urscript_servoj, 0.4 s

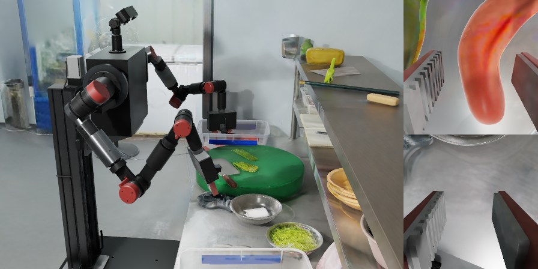R joints 131 -80 -83 -105 18 129 -23, 409 -330 144, 31 14 -94, 42 -91 0, 29. L joints -113 -59 130 -110 -40 105 23, 390 398 43, 0 0 -100, -94 -35 0, 41. Camera 527 -1774 875, -10 93 -34, 99 11 0
servoj([2.2799, -1.3984, -1.4407, -1.8334, 0.3197, 2.2450, -0.3935]) # right
rq_move(150) # right
servoj([-1.9708, -1.0262, 2.2690, -1.9282, -0.6908, 1.8355, 0.4081]) # left
rq_move(105) # left

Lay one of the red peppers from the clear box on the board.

rq_move(152) # right
servoj([-1.9422, -1.0280, 2.2767, -1.9053, -0.6646, 1.7953, 0.4219]) # left
rq_move(104) # left
